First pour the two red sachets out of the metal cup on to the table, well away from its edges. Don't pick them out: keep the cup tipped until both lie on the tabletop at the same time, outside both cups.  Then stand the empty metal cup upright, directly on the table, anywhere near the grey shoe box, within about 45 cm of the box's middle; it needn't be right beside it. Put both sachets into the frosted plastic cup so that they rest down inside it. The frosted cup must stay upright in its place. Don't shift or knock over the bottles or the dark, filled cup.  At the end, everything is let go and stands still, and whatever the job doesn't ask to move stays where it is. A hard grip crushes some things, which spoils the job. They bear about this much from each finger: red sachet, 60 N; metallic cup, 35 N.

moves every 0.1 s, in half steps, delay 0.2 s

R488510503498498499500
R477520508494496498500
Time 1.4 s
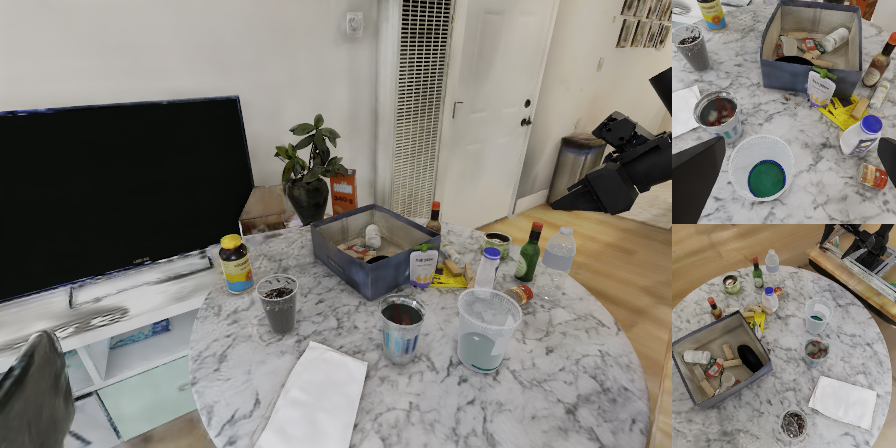C526 R589553376445563555571500570086

R452544514490492493489
R431562518487488490489
R414578522483486488488
R408584526481486488494
R404588526480488487485
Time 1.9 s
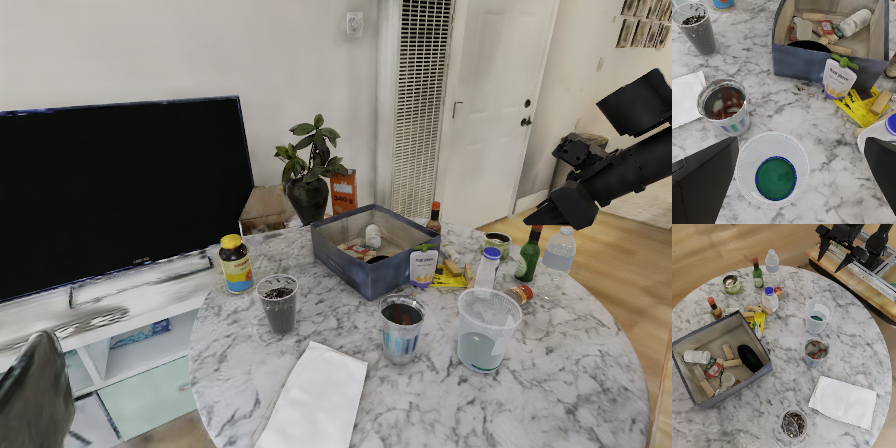C526 R579564379446570547567502574070

R404588526480488487495
R404586526481490488484
R406588527482490486495
R409588524482490486487
R414586524482492486500
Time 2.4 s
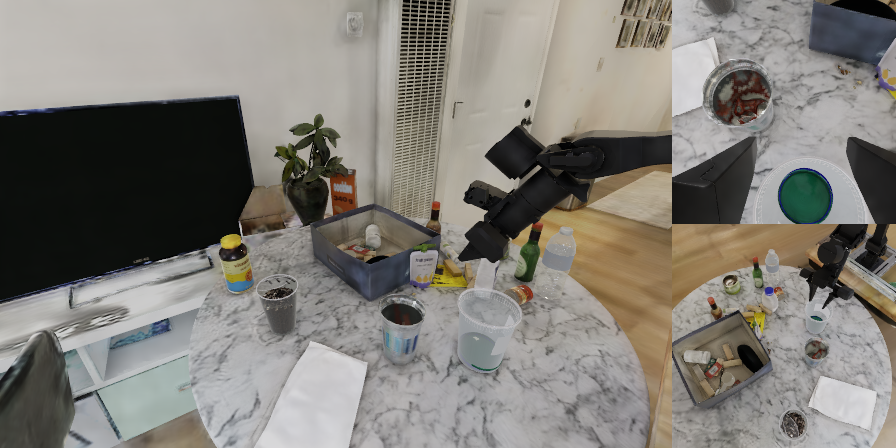C526 R556586385452583528560508580044

R426576520485494489493
R438566517489494491500
R458546510492496494500
R475528507494498498500
R490512502
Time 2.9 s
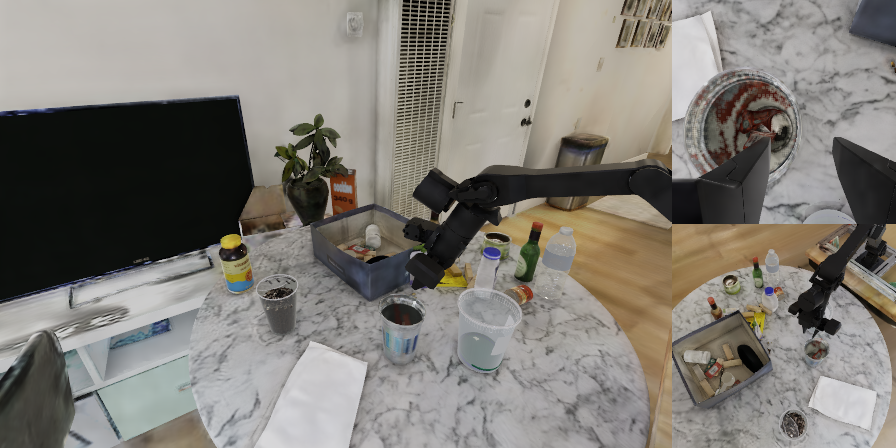C526 R538606390460590514556512582034

R496502500
hold
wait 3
R497510501
R497522503
R497538503500502500495
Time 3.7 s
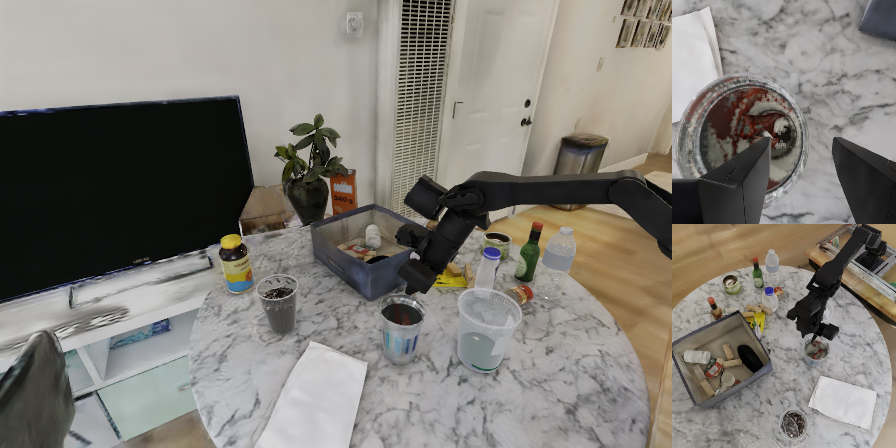C526 R535609391460591512555513582034

R496546505500502500495
R498538504500500500493
R500524500
R500508500502500501493
R498502499500500500493
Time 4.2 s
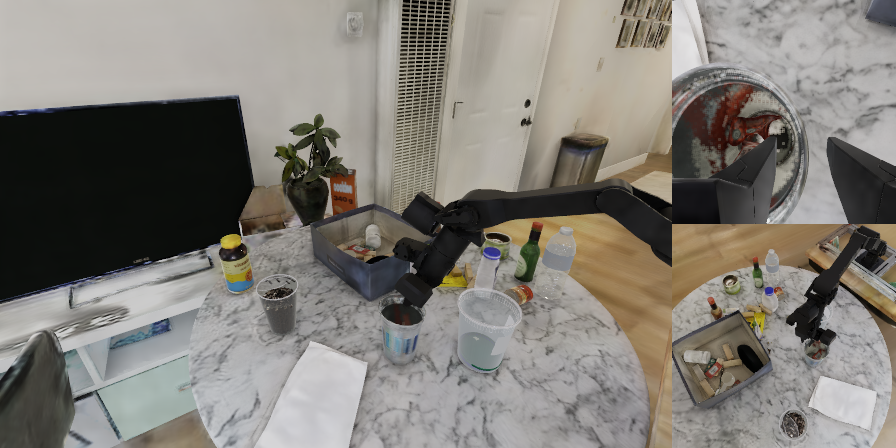C526 R535618391460591512556513582026

R500498500500500500495
R500498500500500500494
R500502500500500500493
R500498500500500500495
hold
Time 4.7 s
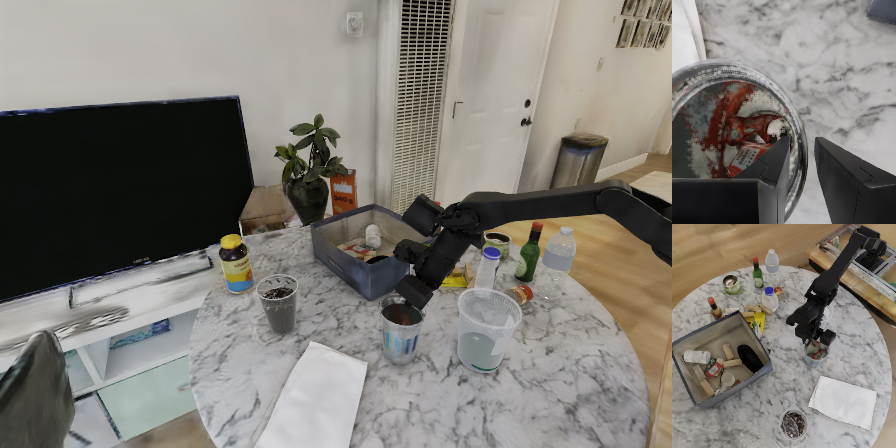C526 R535618391460591512556513582010

hold
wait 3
R501492498
R499486497
R491480476500496500500
R483478458500492500500
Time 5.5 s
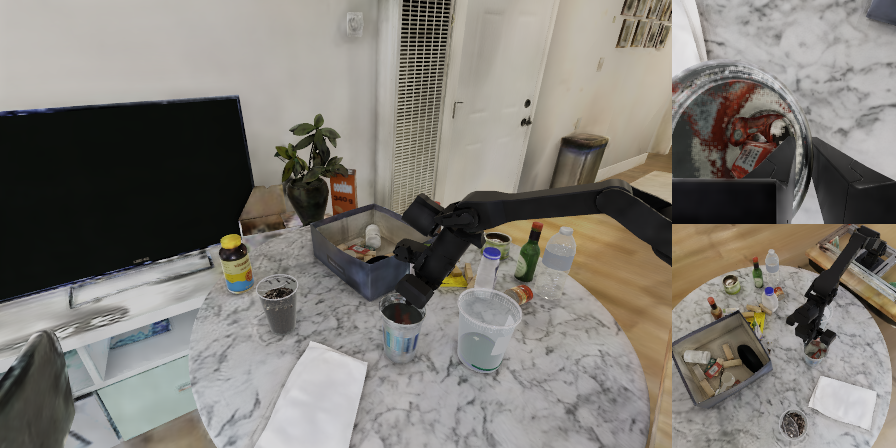C526 R535617391460591512556513582008

R475488432500486500500
R468496417500482500500
R467506414500480500500
R468506417500482500500
R478514445500488500500
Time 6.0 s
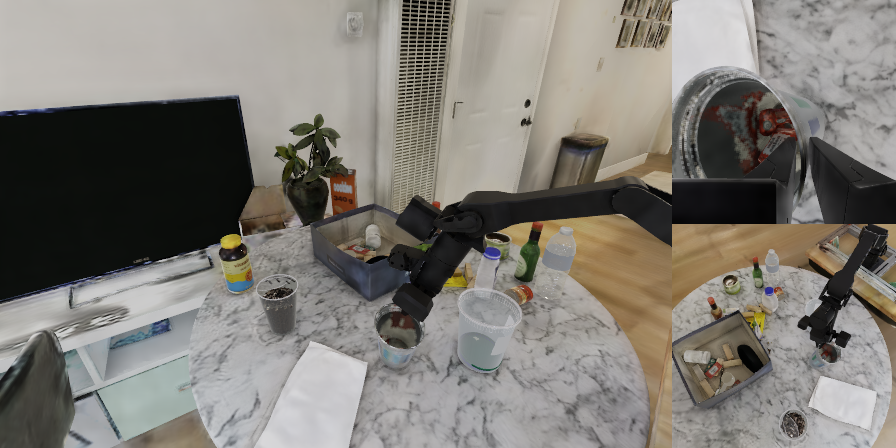C526 R529614377459591508547513587008

R486520466500492500500
R497518488
R500514496
R500506500500500500522
R500502500500500500522
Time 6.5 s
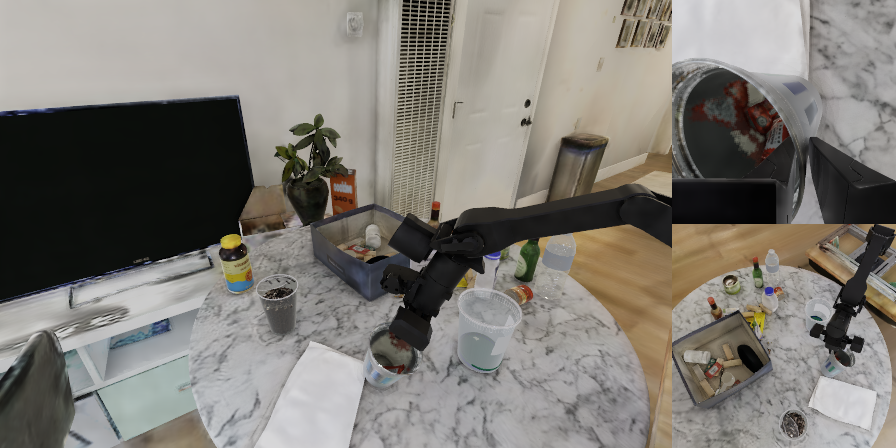C526 R526618367458591505540513591008

R501500498500500500511
hold
hold
hold
hold
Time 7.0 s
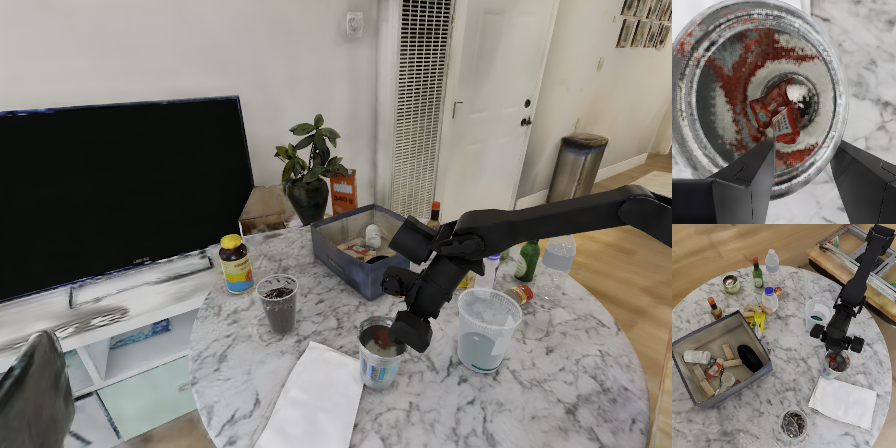C526 R526618367458591505540513591029

R497496501500500500522
R495494502500500500522
R497486501500500500513
R500482500
R502470496504500502505
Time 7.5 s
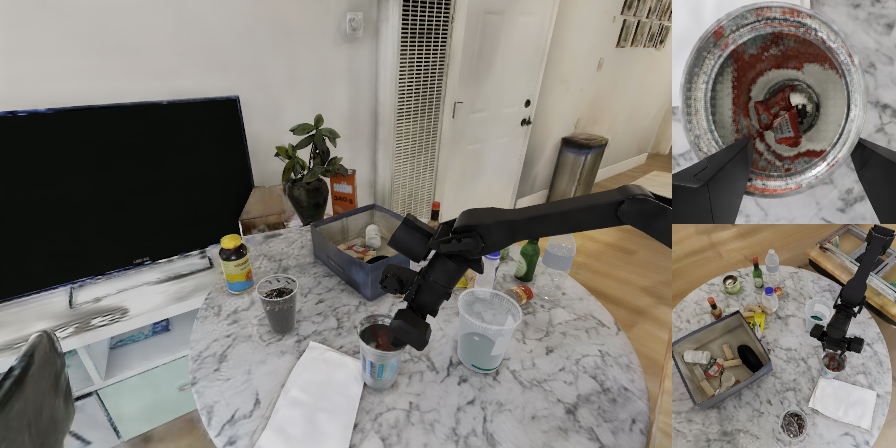C526 R525617367458591505540513591054

R500456496507502505505
R502456486519506512513
R504462480530508522510
R507482468540514534516
R509494463546520546510
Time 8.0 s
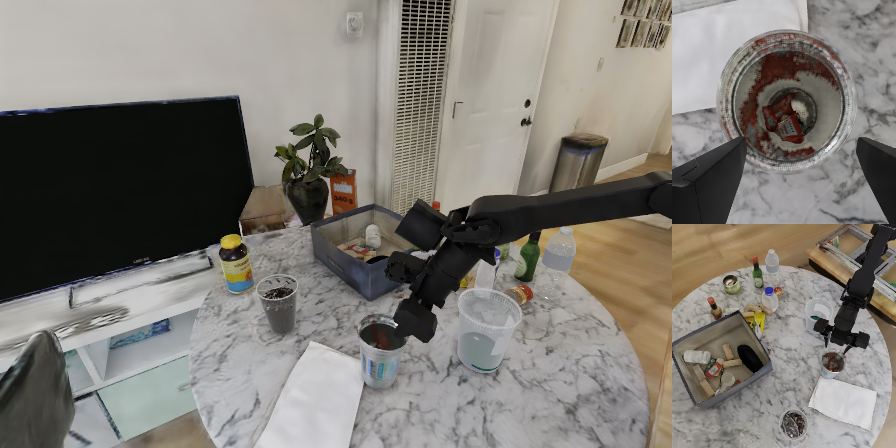C526 R526609365453587514541507591065

R509512463540522548513
R509522469532520547505
R508532477520516535505
R506538481512512527500
R502528490507506518500
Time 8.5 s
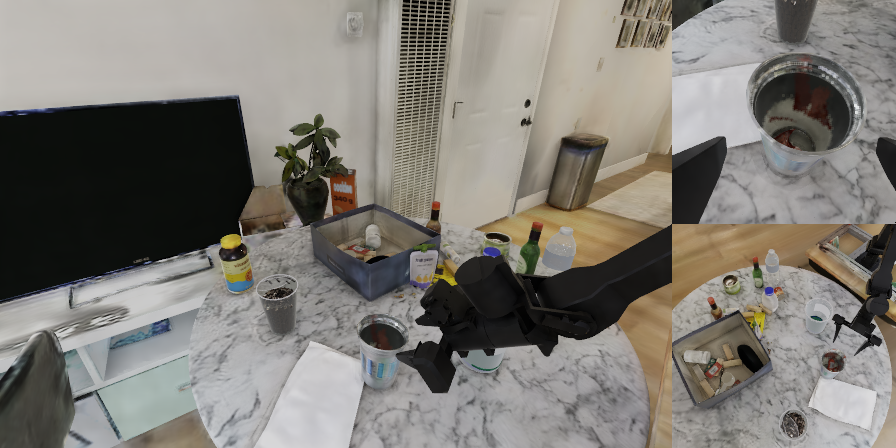C526 R528611357432555548554495584084

R502522494506504511500
R499510497
R499504497
hold
hold
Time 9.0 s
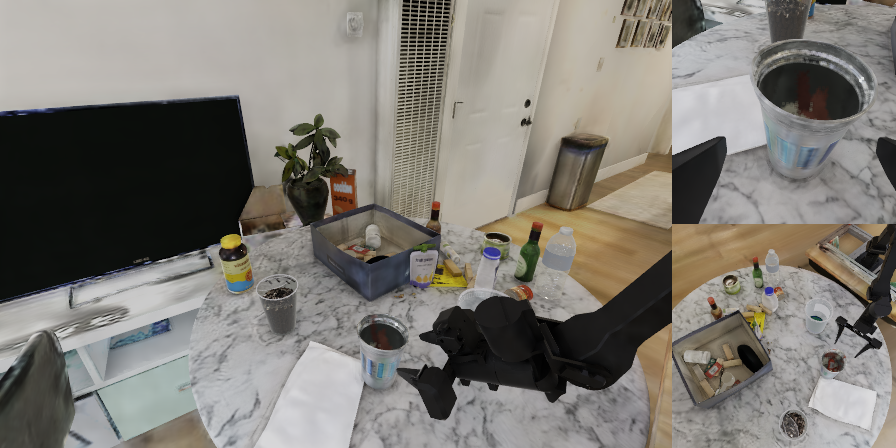C526 R528616355428544554559497581084

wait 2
R497504503497502501500
R492508508
R484518517493506501500
R479524524490508502500
R475526528489510504500
R472526529491508505500
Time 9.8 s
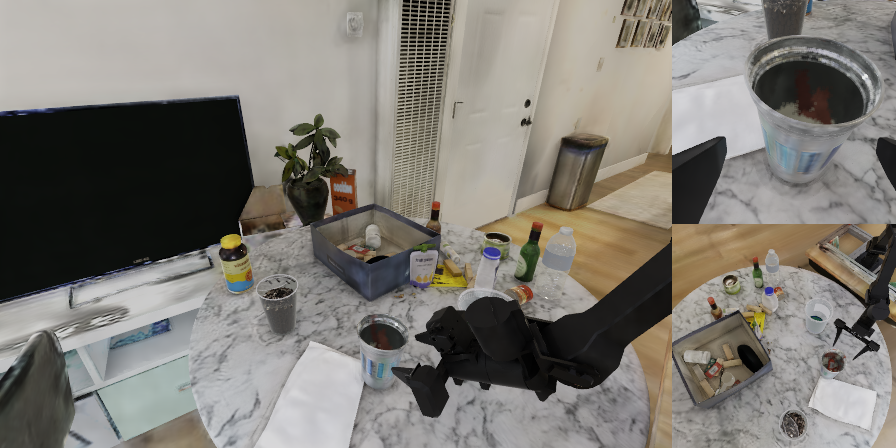C526 R526619357430546555561499579084

R472520529495506502500
R471514527497504501500
R475508524
R478506521
R485504515501500503500
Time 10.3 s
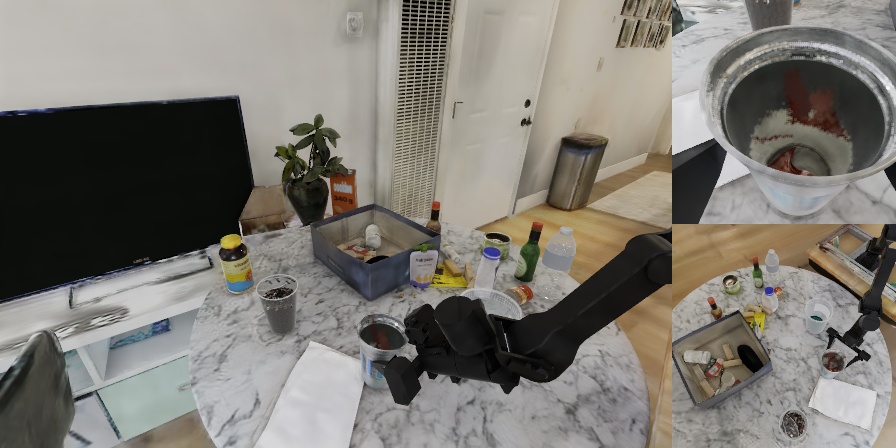C526 R519624364432547556566505575084

R489502510
R494502504500500500495
R497500501500500500495
R501502498500500500492
R502500501500500500492
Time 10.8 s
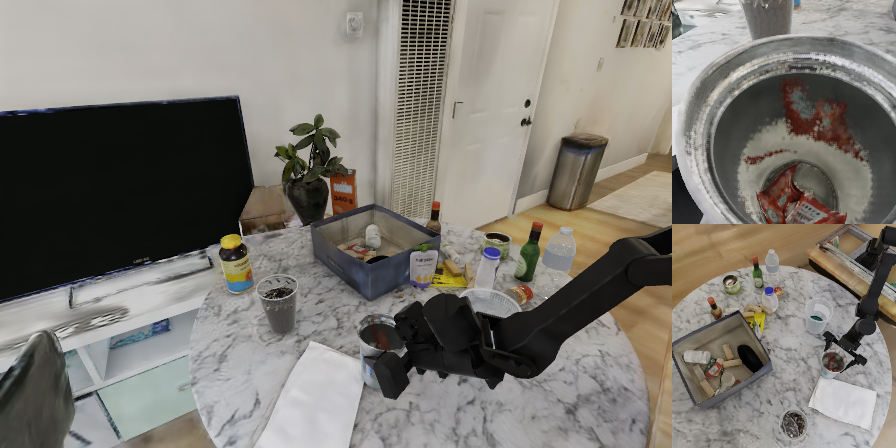C526 R516625367432546557566505575083

R500500500500500500495
R500502500500500500492
R499500497500498500495
R502500501500500500495
R502502501500500500506
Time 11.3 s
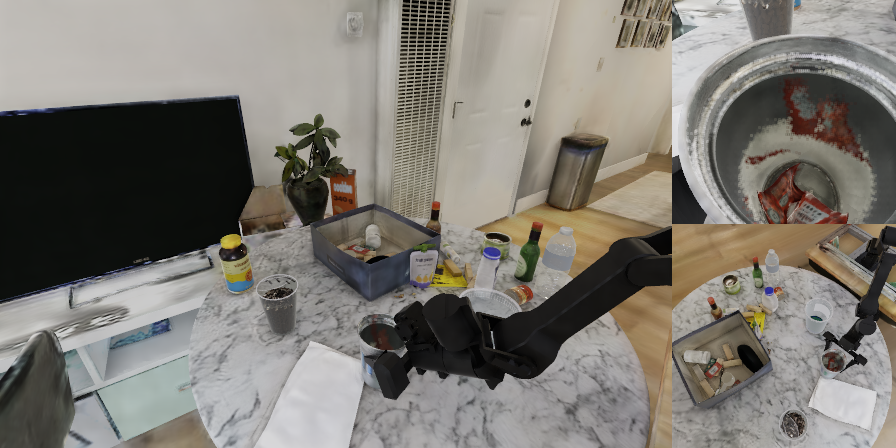C526 R516625367431546557566506575080

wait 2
R500492500
R500484500
R503472493493504506500
R502462486486506513500
R507464468469514532500
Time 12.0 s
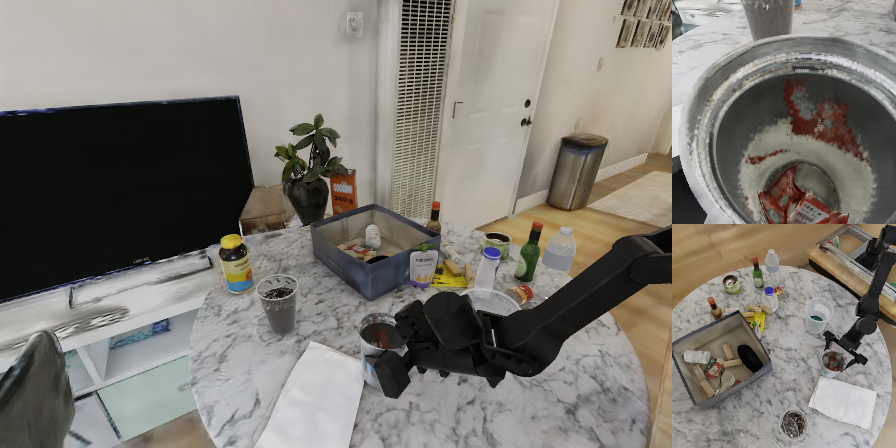C526 R517623366432546556566506575080

R511472455455520544500
R513486440440524555500
R515494435431526560500
R516506433426526562500
R518516434424526561500
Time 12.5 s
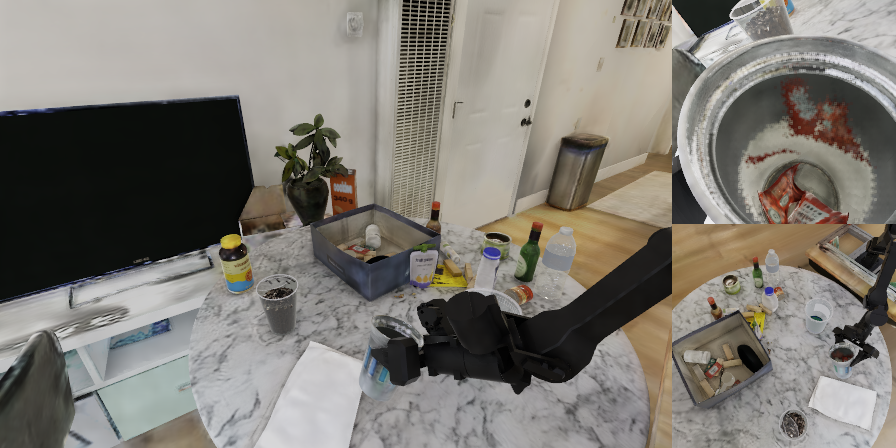C526 R519617356426543553568551553080

R515524435423524558500
R516530437422522556500
R518528453425520548500
R517522466429518544500
R512514488440518533500
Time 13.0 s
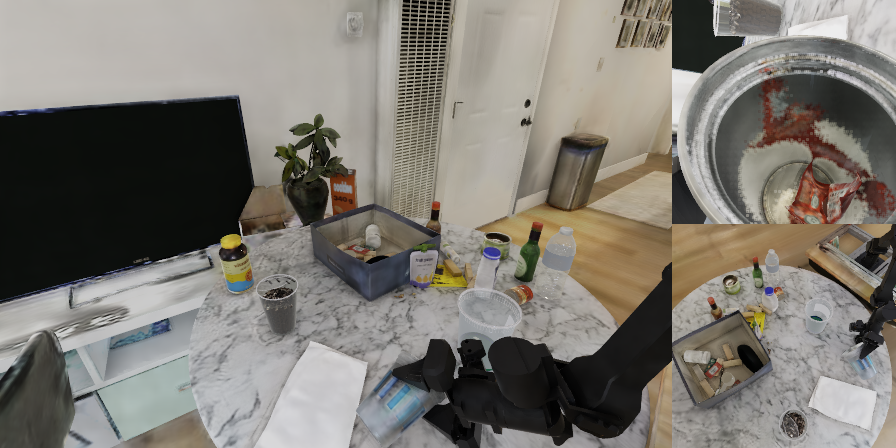C526 R523622340418536545535593489080

R508506501450518526500
R496498505461516520500
R488496503466512518500
R477492499472510514500
R471492496475508513500
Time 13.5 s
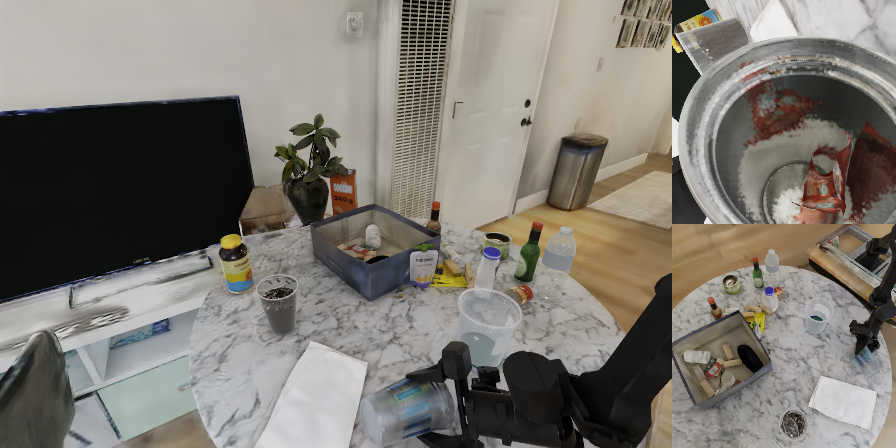C526 R525625338417535542507583444080

R468490493477508514500
R470490494477510514500
R472488494475510513500
R471490492473510512500
R470490494473510512500
